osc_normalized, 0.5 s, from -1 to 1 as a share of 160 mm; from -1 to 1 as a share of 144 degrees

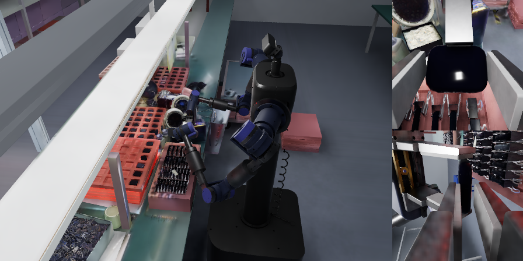R 393 -132 119, 0 97 -26, 0 -26 -97, 10. L 395 -99 120, -2 -85 -53, -100 3 -1, 44. Camera 108 1551 1277, 12 -82 -56, -99 -14 0

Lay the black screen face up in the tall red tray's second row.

[-0.018, 0.006, -0.001, 0.000, 0.000, 0.000, 0.51, 0.003, -0.001, -0.006, 0.000, -0.001, -0.001, 0.19]
